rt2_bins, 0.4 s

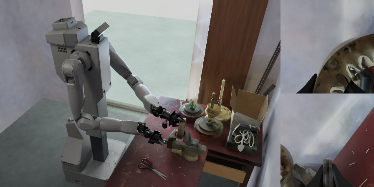R 664 -294 128, 83 -55 9, -31 -60 -74, 13. L 778 -211 268, 94 -35 -2, -2 0 -100, 35. Base. Camera 879 -1488 1365, -25 79 -56, 95 30 0

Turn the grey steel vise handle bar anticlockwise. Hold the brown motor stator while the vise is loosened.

0 128 145 146 74 115 143 255 128 128 127 128 128 128 255 128 128 128
